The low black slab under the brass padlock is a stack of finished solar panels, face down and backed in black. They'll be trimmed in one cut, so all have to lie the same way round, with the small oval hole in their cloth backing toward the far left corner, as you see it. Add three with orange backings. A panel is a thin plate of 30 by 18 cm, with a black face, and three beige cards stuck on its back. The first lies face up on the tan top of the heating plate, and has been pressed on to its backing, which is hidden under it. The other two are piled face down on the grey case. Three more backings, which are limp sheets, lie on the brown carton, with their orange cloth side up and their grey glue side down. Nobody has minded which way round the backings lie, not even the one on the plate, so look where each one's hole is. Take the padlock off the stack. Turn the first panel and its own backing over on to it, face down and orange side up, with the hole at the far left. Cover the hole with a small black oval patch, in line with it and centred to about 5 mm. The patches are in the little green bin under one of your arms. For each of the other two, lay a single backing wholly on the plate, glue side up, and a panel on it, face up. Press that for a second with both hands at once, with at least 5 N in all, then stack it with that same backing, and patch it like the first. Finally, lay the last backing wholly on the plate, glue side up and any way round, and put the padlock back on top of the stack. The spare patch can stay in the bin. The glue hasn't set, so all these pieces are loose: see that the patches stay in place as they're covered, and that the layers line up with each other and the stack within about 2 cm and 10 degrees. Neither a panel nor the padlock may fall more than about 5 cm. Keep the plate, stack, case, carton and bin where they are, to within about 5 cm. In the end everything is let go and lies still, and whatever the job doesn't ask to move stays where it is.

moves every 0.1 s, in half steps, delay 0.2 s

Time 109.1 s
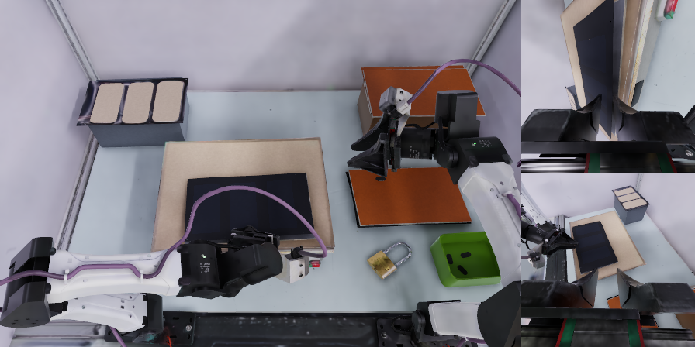C557 R541660361407527525528506596037 L491696332539561569502574433022

L495452505475498501500
L491472527462500505495
L485490544451502509495
R498514477511500488496 L488508551443508509492
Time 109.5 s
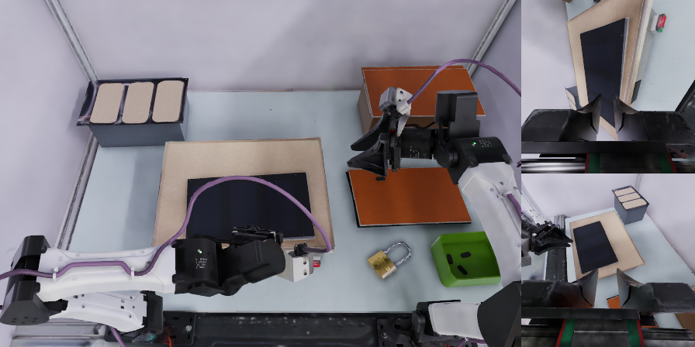C557 R541660361407527526528506596037 L493688332540563566506570429022

R495530454519500475500 L494516548437514508495
R491544435528500465491 L502518541432518505493
R486540428535500460493 L505516538430520502500
R483542442539502459489 L505514536429522498495
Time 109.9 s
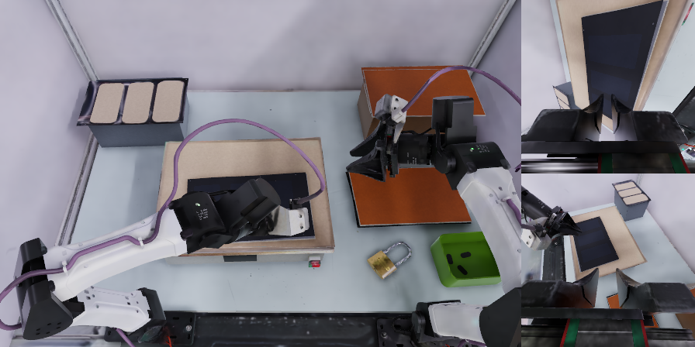C557 R539665356410534526527499596033 L489687347533579552509552415013

R482548456537504458493 L504512531429520496500
R475552473537506458489 L503510527429520496500
R468546487539510459493 L501508525427518496500
R457540501543512460489 L501508515430516494500
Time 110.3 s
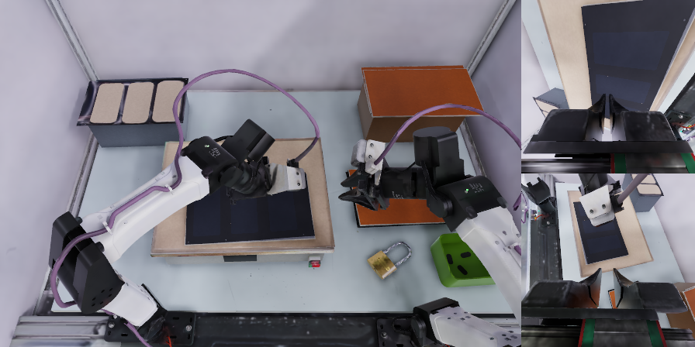C557 R534673343416547527520480596021 L488689361532590528507527404005

R451532512547514460493 L497510505432512494500
R443526527548516465492 L495514485442510496500
R437524538548518467500 L496514469450510496500
R454514544537518477500 L496508458460508496500
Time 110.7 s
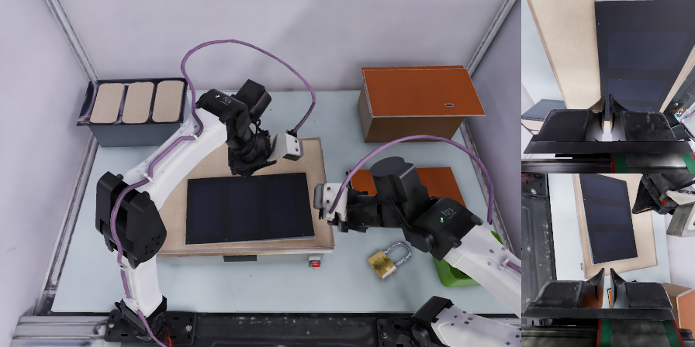C557 R525682336427560532508461592009 L488692371531595505505504400005

R450510547537518481500 L499504457466504495500
R446504546536516483500 L501500464473502494500
R437500540535512487500 L502500468475500493500
R434498536531508488500 L504500470477500493500
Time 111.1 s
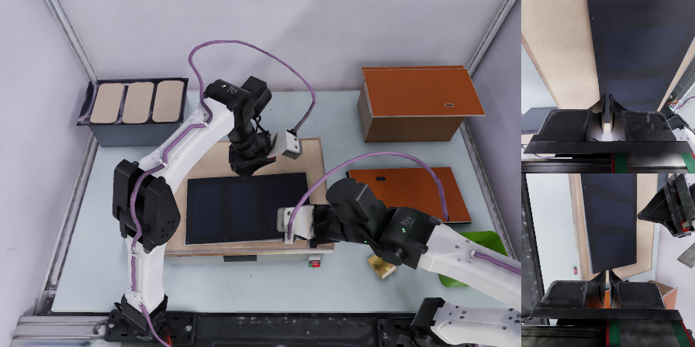C557 R518688338437566541502449586005 L488695370529596496502495400005

R441478541531510496500 L504498472479500492500
R444466544530510502500 L503496474481498492500
R446464536525508505500 L505494475482498490500
R455466530521506506500 L505494475481498492500
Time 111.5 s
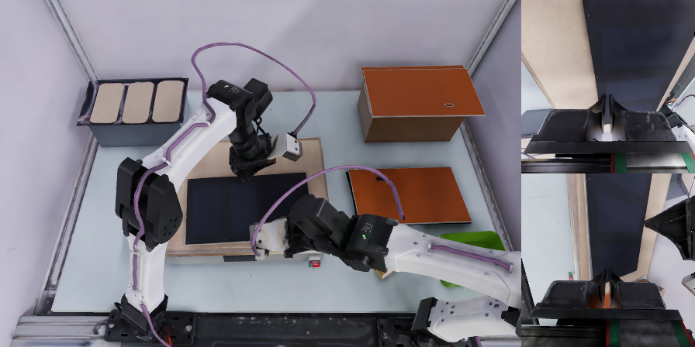C557 R510695340447570548494441580005 L488696369528596493501492400005

R462468527518506510500 L505494475481498492500
R467470524516506511500 L503494474481498492500
R469474522514504511500 L503494474481498492500
R469480520512504511500 L503492474482498490500
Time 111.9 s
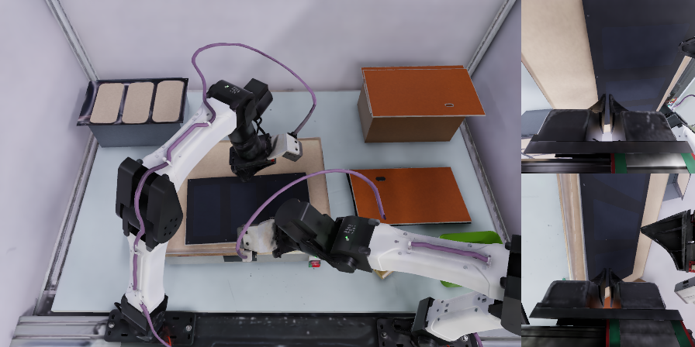C557 R506696342450569552492437577005 L488697369528596493501492400005

R470484518513504509500 L505494476483498493500
R470484516511504508500 L506496481487500493500
R474480515510504510500 L505498485491500496500
R478476516508504510500 L504498491495500497500
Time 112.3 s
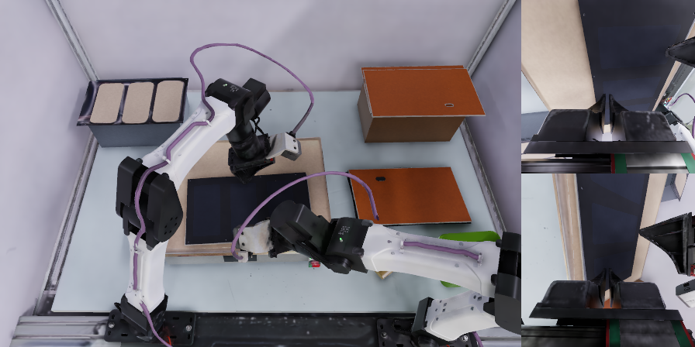C557 R504698342450568553492435576005 L488696367530594487502486401005

R480472516510504512500 L503500496
R483472515508504512500
R483474515508504512500
R483474513508504510500
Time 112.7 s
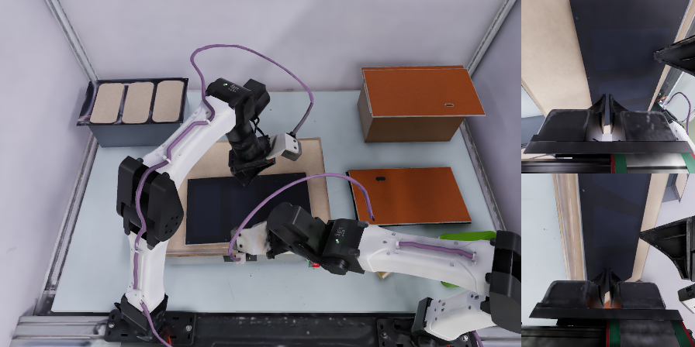C557 R504698343450568554492435575005 L488696366532594484502483401005

R485476511506502509500
R488480510505502507500
R491484506503500505500
R493490503
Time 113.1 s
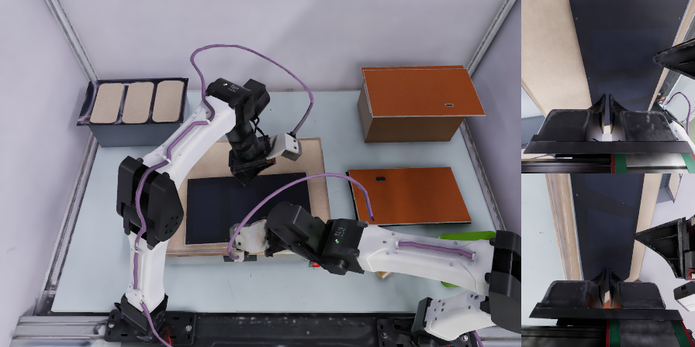C557 R502696344449565556494433574005 L488696366532594484502483401005

hold
hold
R502504498
hold
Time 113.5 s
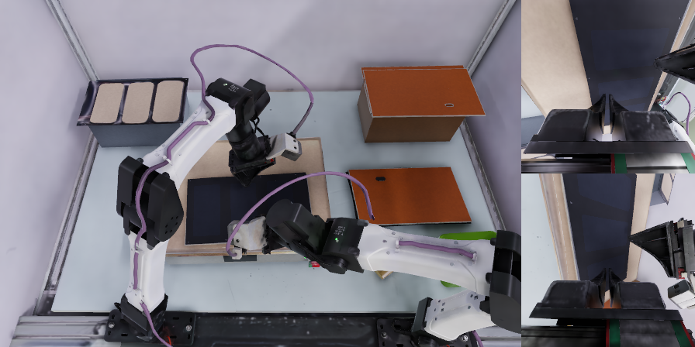C557 R501695345448564557496432573005 L488696366531594485502483401005

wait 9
R502510498 L498508500
R502518498 L500514500
R502526498 L498522500
R502532498 L498524498
R500536498 L498522500
R498534500 L500518500
R498528500 L500512500
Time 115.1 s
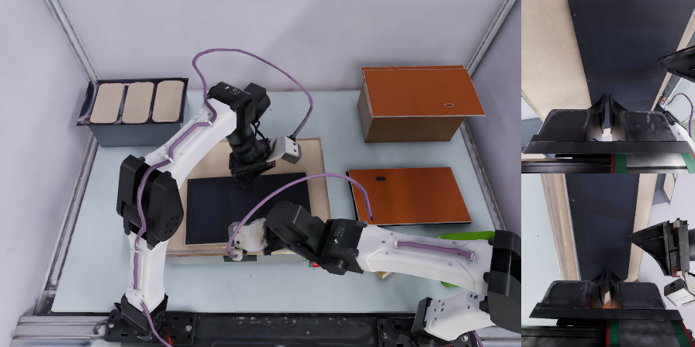C557 R502696344448564557495432573005 L488699366531594484502482402005

R498526500 L500516500
R500526500 L500522500
R498528498 L500524500
R500528498 L500524500
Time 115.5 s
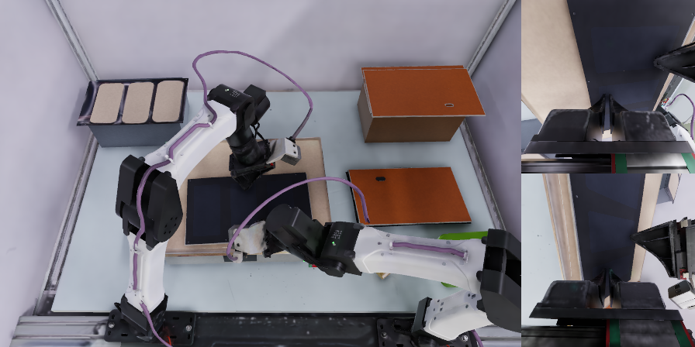C557 R502699344448564557495431573005 L488700366531594485502483401005

R499526496 L500524500
R499526496 L500524500
R499526496 L500524500
R499526496 L500524500
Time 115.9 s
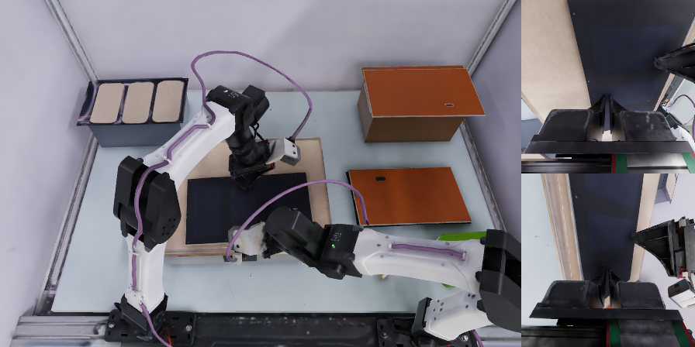C557 R502699344449563558496430571004 L488700366532594486502484401005

R499526496 L500524500
R499526496 L500524500
R499526496 L500524500
R499526496 L500524500
R499526496 L500524500
R499526496 L500524500
R499526496 L500524500
R499526496 L500524500
R499526496 L500524500
R499526496 L500524500
R499526496 L500524500
R499526496 L500524500
R499526496 L500524500
R499526496 L500524500
R499526496 L500524500
R499526496 L500524500
R499526496 L500524500
R500500498 L500498500
R500474500 L498472500
R500464500 L498462500
R502456500 L498456500
R503456495497502504500 L498468498498500502540
R506458489499504506500 L504484501496500501540
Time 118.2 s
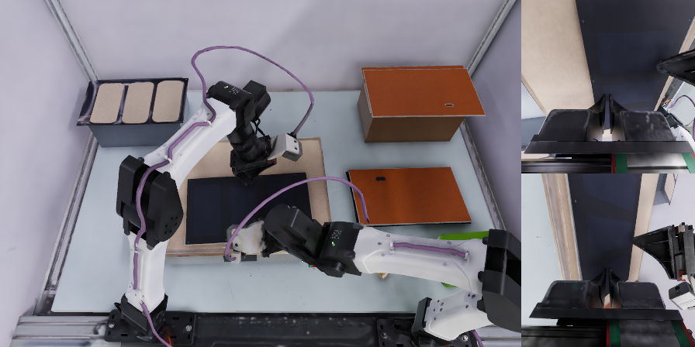C557 R500695344448563557495431572004 L489696368533594488502487401005

R502456470501508515506 L505504503493500503540
R493452452503514525506 L504516501493500505540
R488452430505522534513 L501520496493500505539
R487460422506528540509 L499518494495500503524
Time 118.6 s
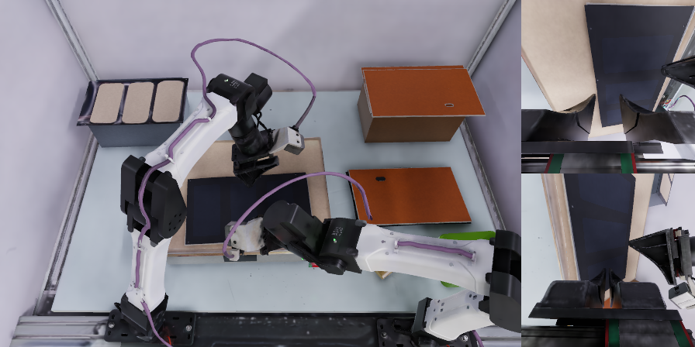C557 R499692341447562558497430572009 L490696370533594487502486401062

R498474451505528534506 L499510494
R501480455507532536509 L498512491
R499474455508536542509 L500512492
R501476465507532538506 L499512494
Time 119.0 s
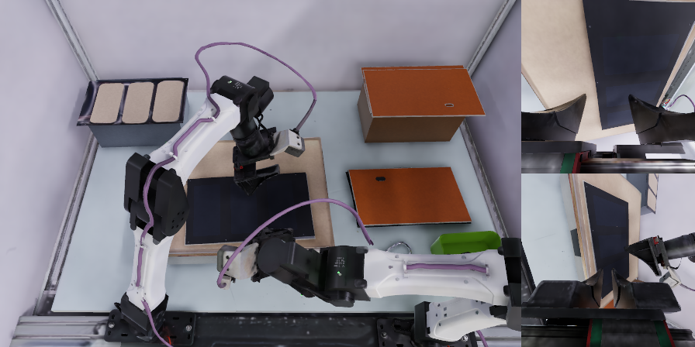C557 R495688329443553562509429570019 L490697370532594486502484401085

R493474452506530540509 L501510494
R494476450506534542508 L501508496
R499482465505532536506 L501506496
R495486456505530536506 L501506496
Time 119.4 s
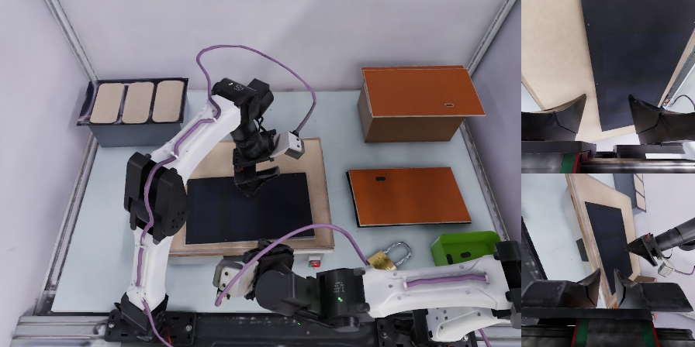C557 R493684320442541570527429565033 L490699369531594485502484401085

R497484465505530536505 L501508496
R495480464507532536500 L501510494
R495480474504524529500 L501510494
R496476481504524529500 L501510494
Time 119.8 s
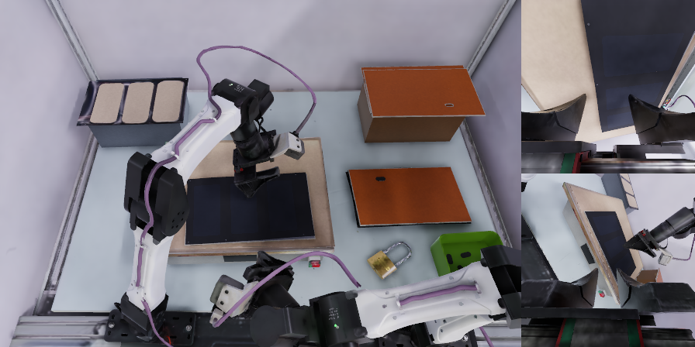C557 R491684311444533576540431560038 L490699369531594485502484401085

R498474487503522527500 L501510496
R499476485503520525500 L501510496
R498482481503516523500 L501510496
R499486484502516519500 L501510494
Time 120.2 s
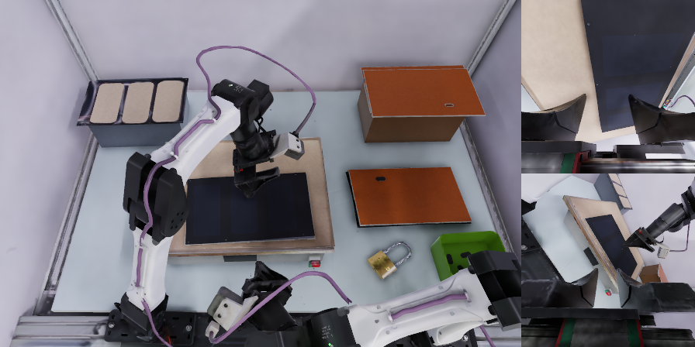C557 R490682307446526580550434555038 L490699369531594485502484401085

R500486488502516519500 L501510496
R498486489503516517500 L501510496
R504490491503514515500 L501510496
R505492495504512511500 L501510494
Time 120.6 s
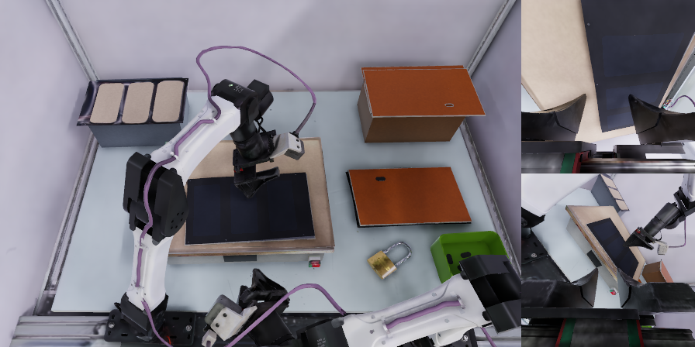C557 R488681304447522582557437553038 L490699369531594485502484401085

R506494499503510507500 L501510496
R507494504503510505500 L501510496
R505494503501508504500 L501510496
R507498504502508502500 L501510496
